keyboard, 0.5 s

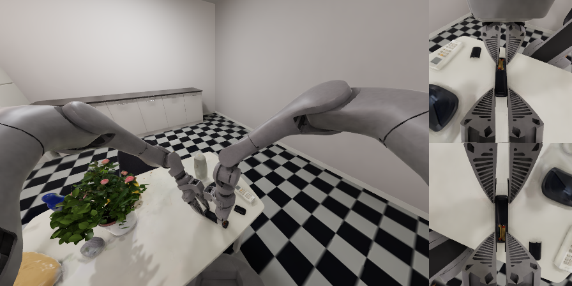R 39 652 296, 0 100 0, 48 0 88, 24. L -52 658 349, 47 84 -26, -48 0 -88, 34. Base. Camera 678, 0 54 84, 100 0 0

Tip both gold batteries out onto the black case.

R> f3 w4 x8 L> x10
